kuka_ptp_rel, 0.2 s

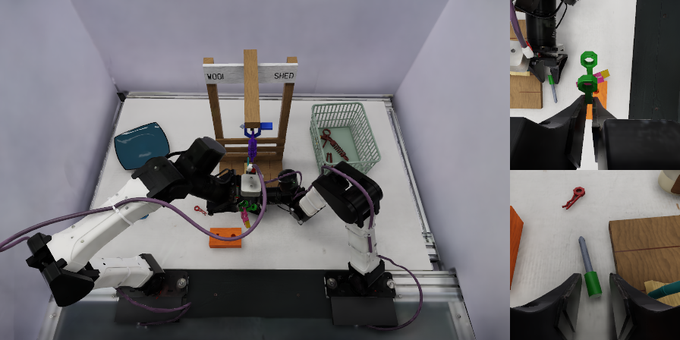R joints 38 119 39 58 -46 -16, 263 48 22, 6 97 -25, 100 -7 0, 30. L joints -48 70 74 -57 27 30, 147 54 246, 3 -70 -71, -100 -4 1, 6. Camera -165 14 956, 51 -1 -86, 0 -100 1

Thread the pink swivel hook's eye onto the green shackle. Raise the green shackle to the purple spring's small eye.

R: PTP_REL {A1 0.00, A2 0.31, A3 -0.22, A4 0.75, A5 -0.03, A6 0.41}
R: GRIP(22.0)
L: GRIP(0.0)
